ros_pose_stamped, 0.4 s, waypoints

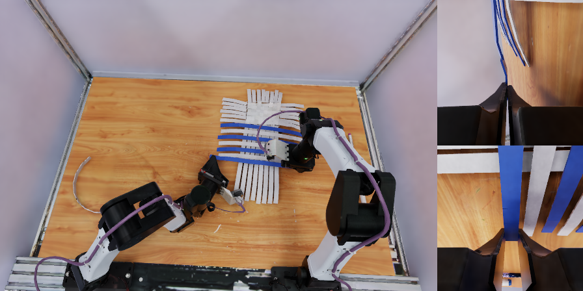R 343 -318 31, -5 14 -99, 99 -9 -6, 14. L 364 -24 37, 87 -45 -20, -17 10 -98, 1. Camera 49 -48 855, 41 1 -91, 2 -100 0
right_pose: {position: {x: 0.3431, y: -0.3185, z: 0.0313}, orientation: {x: -0.739, y: -0.669, z: -0.030, w: 0.070}}
right_gripper: {position: 0.0143}
left_pose: {position: {x: 0.3643, y: -0.0243, z: 0.0370}, orientation: {x: -0.400, y: 0.662, z: -0.539, w: 0.334}}
left_gripper: {position: 0.0011}

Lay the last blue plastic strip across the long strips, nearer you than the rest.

right_pose: {position: {x: 0.3397, y: -0.3236, z: 0.0258}, orientation: {x: -0.740, y: -0.668, z: -0.024, w: 0.077}}
right_gripper: {position: 0.0000}
left_pose: {position: {x: 0.3692, y: -0.0263, z: 0.0463}, orientation: {x: -0.412, y: 0.639, z: -0.555, w: 0.338}}
left_gripper: {position: 0.0000}
